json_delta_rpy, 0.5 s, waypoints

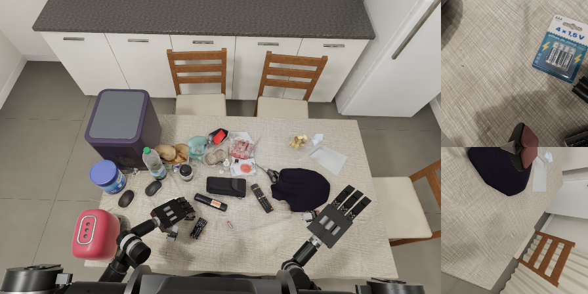R 358 -476 277, 94 2 -33, 2 -100 0, 117, tips -37 84 167, 68 210 227, 65 238 202, 64 257 170. L 304 221 69, -42 -62 -67, -79 -12 60, 110, tips -32 -93 163, 38 -209 206, 32 -235 181, 32 -255 151. Camera 79 -17 1371, 47 1 -88, 3 -100 0

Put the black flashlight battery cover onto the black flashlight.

{"right": {"index": {"index_x": -0.5, "index_y": -0.1, "index_z": -0.1}, "middle": {"middle_x": -0.2, "middle_y": 0.0, "middle_z": 0.0}, "ring": {"ring_x": -0.7, "ring_y": -0.2, "ring_z": -0.1}}, "left": {"position": {"x": -14.6, "y": 19.6, "z": -1.9}, "rotation": {"roll": 0.4, "pitch": 0.2, "yaw": -9.3}, "grip": 0.91, "thumb": {"thumb_x": -0.4, "thumb_y": 0.2, "thumb_z": 0.0}, "index": {"index_x": 1.8, "index_y": 1.0, "index_z": -1.1}, "middle": {"middle_x": 2.6, "middle_y": 0.9, "middle_z": -1.1}, "ring": {"ring_x": -0.6, "ring_y": 0.2, "ring_z": -0.1}}}
